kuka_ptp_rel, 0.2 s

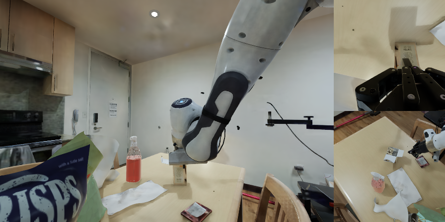R joints 56 57 -52 -120 17 164 64, 624 -74 136, 24 -54 -81, 87 48 -6, 0. Camera 349 506 364, 54 -84 4, -84 -54 1

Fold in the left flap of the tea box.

PTP_REL {A1 -1.60, A2 1.18, A3 1.02, A4 1.12, A5 0.04, A6 0.74, A7 0.05}
